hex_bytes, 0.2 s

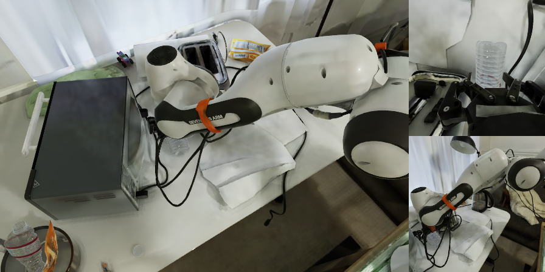R -94 740 479, -1 100 5, -93 0 -36, 84. Camera 768, 1 85 53, 100 -1 0

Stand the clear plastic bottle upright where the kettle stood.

7F380A8097FF7F87F7000
